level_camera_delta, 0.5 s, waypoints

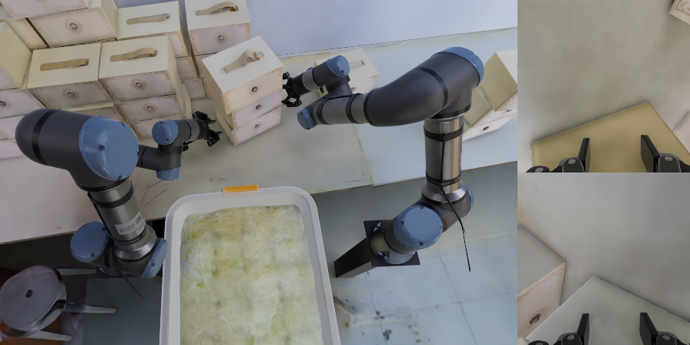R 57 1003 813, -66 73 18, 42 56 -71, 49. L -192 1012 669, 38 75 55, -46 -36 81, 48. Camera 1076, -2 91 42, 100 2 0

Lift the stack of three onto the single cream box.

R485509493500500503499 L519501517501499500501
